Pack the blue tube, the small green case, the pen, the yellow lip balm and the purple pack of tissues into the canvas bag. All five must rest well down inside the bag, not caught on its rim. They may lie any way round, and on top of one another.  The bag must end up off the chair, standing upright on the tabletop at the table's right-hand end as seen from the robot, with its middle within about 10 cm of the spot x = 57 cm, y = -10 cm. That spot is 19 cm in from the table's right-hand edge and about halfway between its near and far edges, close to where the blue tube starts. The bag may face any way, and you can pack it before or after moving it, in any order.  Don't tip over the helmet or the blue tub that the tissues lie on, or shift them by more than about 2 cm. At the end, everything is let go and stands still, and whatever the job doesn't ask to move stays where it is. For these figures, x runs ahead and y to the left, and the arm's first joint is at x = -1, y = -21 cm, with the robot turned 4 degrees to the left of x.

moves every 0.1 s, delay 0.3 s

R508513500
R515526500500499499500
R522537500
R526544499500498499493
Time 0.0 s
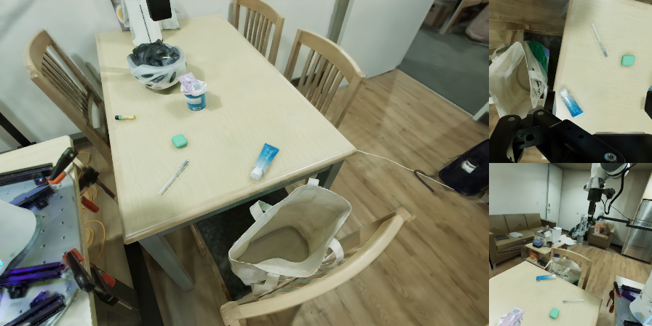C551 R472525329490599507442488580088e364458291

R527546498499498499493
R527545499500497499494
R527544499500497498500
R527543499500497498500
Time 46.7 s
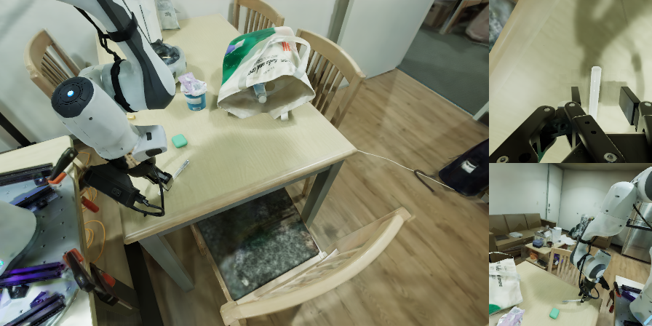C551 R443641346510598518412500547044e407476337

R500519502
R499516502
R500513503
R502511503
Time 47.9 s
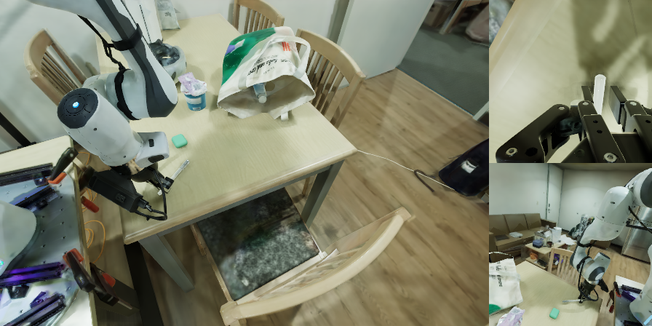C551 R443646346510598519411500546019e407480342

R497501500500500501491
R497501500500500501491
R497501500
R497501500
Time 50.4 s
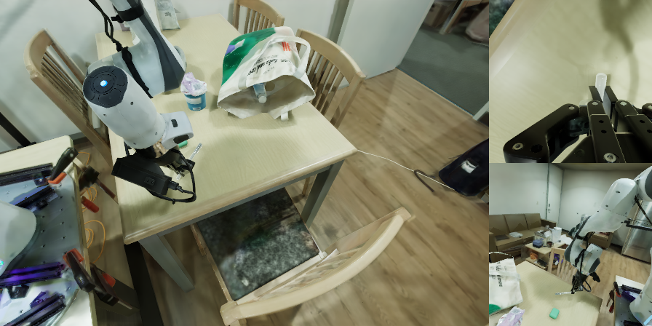C551 R458636354509596525407499537009e408475334

R545496524505495499491
R546497523505495500491
R547497522505495500491
R548497522505495500491
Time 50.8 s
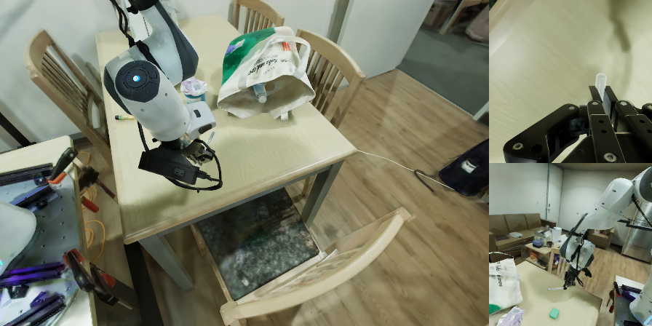C551 R471634363509594532404499530009e412477333

R548497522505495499491
R548497523505495499491
R547497523505495499491
R548496523504495500491
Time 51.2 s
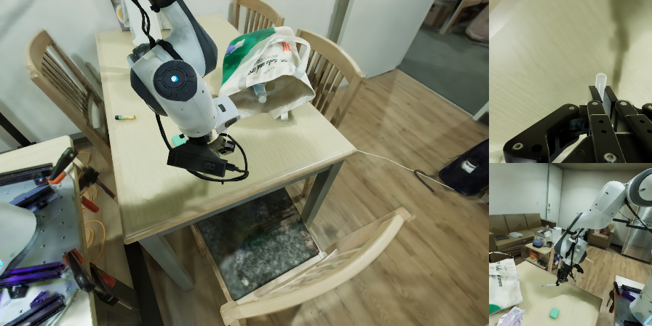C551 R483633369508592537403498524009e416480334

R548496523504495500491
R548496523504495500491
R548497523505495500491
R548497523505495500491
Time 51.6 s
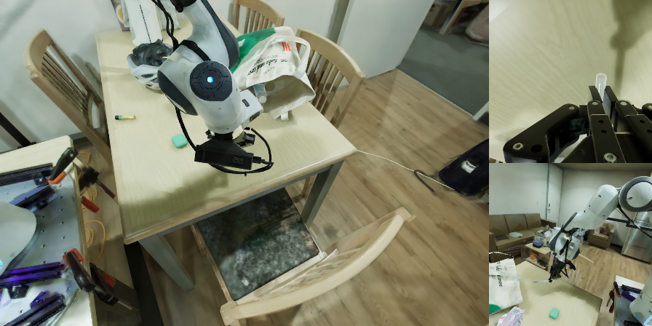C551 R497633377506590543401499516009e421486336

R549497523505495500491
R549497523504495500491
R549497524504495500491
R545498529505495499491
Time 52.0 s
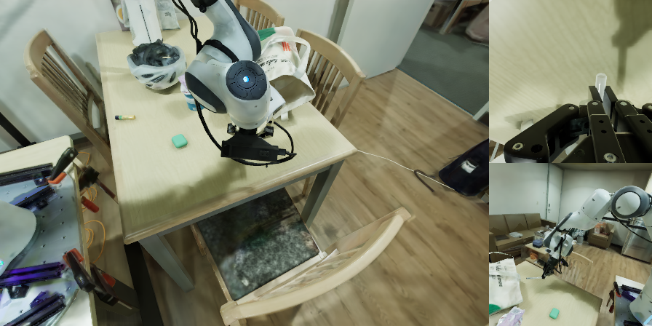C551 R508632383504587548400499510009e426492337

R541498533506495499491
R537498536507495499491
R528498541509495498491
R521498545510496497491
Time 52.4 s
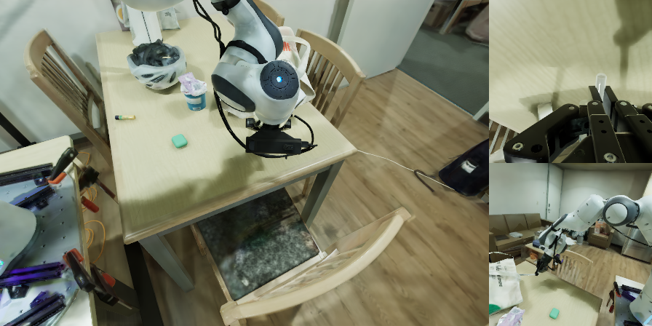C551 R520631391502584554400501503009e431500338

R516497546511496497491
R513496548513496496491e514526494
R512495548513496496491e514526494
R512494547514496495491
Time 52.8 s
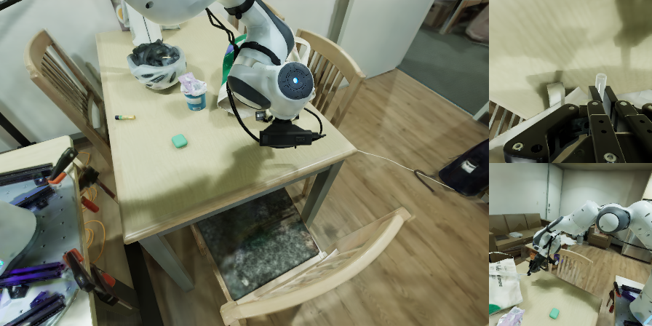C551 R526632404501580560400503497009e435509339

R512494546514498495491
R511496546514499496491
R511497540512500497491
R511497535511501497491
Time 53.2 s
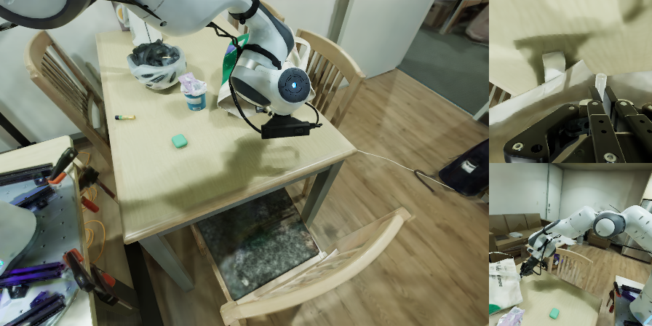C551 R526632419499572569401506492009e438516340

R511497529510501497491
R511496524509501498491
R512494515506502498491
R512493512506502499491
